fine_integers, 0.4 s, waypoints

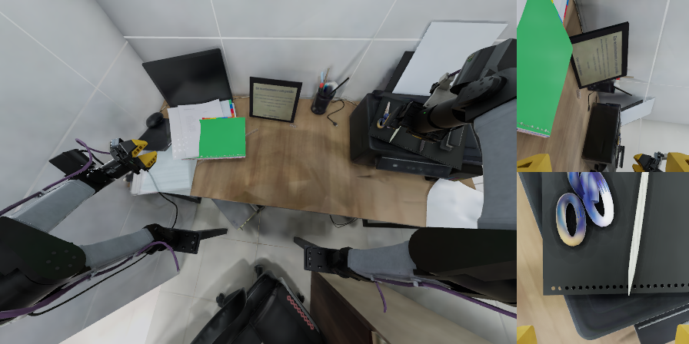R 422 -446 235, 44 -20 -88, -42 -91 0, 62. L 306 390 190, 80 -58 -17, 16 -7 98, 50. Camera 102 -59 628, 33 9 -94, 11 -99 -6
42219,-44561,23543,28744,-6269,7407,6156,30646,38990,18957,15811,8408,6639,4990

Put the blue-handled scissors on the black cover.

done
